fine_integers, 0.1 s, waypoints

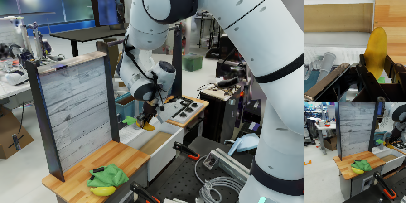R 564 -172 162, 41 -11 -91, 2 99 -11, 31. Camera -29 538 724, 55 -71 -44, -79 -61 0
56437,-17180,16234,-46,27153,-1592,3085

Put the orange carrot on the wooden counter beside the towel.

58030,-13880,11593,132,27344,-1800,7
